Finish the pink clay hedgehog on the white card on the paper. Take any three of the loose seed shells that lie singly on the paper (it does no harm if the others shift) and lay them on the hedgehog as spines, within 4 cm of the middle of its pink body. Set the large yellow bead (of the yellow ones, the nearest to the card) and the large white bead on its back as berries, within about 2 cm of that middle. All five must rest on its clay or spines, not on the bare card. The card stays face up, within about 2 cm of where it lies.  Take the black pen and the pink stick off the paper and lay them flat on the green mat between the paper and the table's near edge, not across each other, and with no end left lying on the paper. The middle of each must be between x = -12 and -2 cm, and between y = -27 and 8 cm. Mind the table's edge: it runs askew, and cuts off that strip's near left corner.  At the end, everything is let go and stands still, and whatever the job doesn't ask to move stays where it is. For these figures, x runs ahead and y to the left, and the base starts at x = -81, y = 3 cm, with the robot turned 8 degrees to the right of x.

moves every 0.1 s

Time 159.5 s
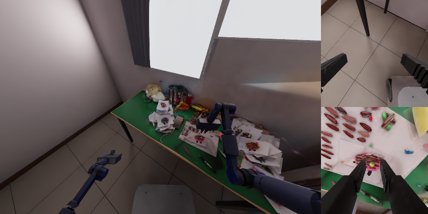C543 R585671349500600500599500488022e585630269 L392723329502583556600500497083e384647202 E500543

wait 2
R503500506501500499500e498497503
R512503520501498499500e492490512
R522508534501496499500e485480522
R523510542501493499500e480472529
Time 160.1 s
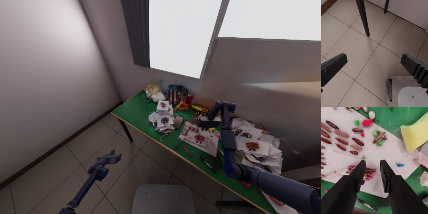C543 R590673356501600500600499492022e583627273 L392723329502583556600500497083e384647202 E500543

R517513540500489500500e478465531
R506515534499485500500e478463529
R494515526499483501500e480465525
R487511519499484502500e484471518
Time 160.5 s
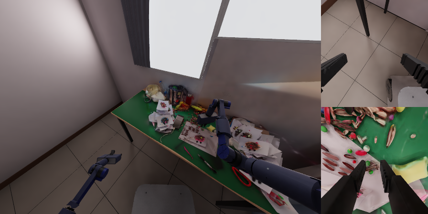C543 R594681371501600499599499517022e574612286 L392723329502583556600500497083e384647202 E500543

R488506511500490501500e490481511
R494501504500496500500e495493503
hold
hold
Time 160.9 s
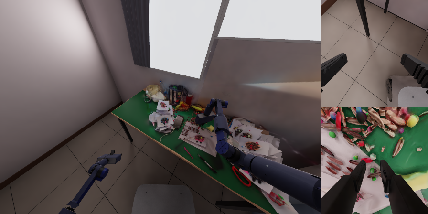C543 R592681373501600500597500523022e572607288 L392723329502583556600500497083e384647202 E500543

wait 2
R500501501
R500502502
R499502502
R499502502
